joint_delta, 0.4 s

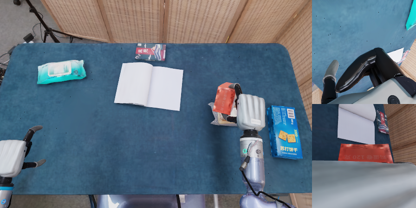R joints 24 -84 31 -108 -53 76 -50, 486 -264 216, 56 52 -64, 80 -13 59, 81, tips -32 77 132, -45 145 146, -40 75 88, -58 70 83, -71 71 70. L joints -7 -73 -4 -91 86 85 6, 344 375 146, 46 -42 -78, 87 2 50, 105, tips 6 67 140, 16 161 144, 25 77 92, 37 78 76, 51 81 63. Camera 222 -16 833, 38 0 -93, 1 -100 1

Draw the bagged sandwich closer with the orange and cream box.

R442488446407434568455455i500500500 L500500500500500500500501i500500500
